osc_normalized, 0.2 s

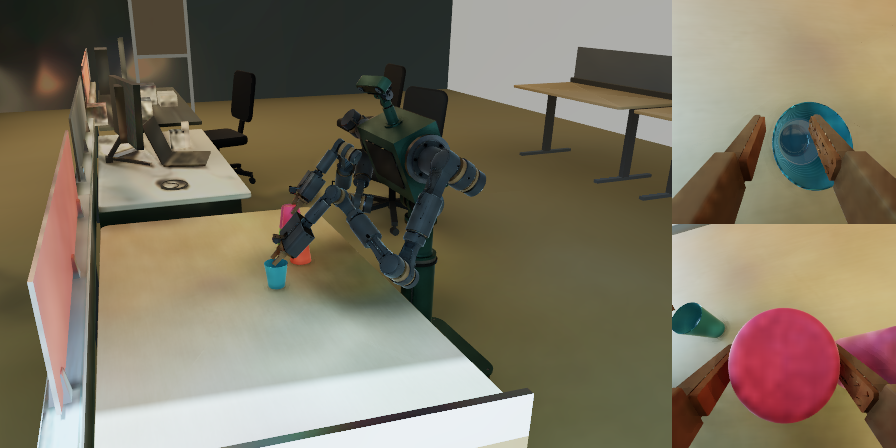R 502 -19 182, 64 4 -77, -12 -98 -15, 60. L 635 224 111, 63 -18 -76, -13 -98 12, 30. Base. Head 12 49. Camera 1090 1967 882, -33 -88 -34, -94 35 0

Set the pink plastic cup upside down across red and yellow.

[-0.089, -0.024, -0.025, -0.222, 0.000, 0.051, -0.53, 0.000, 0.000, 0.000, 0.000, 0.000, 0.000, 0.16, 0.000, 0.000, 0.000, 0.000, 0.000]
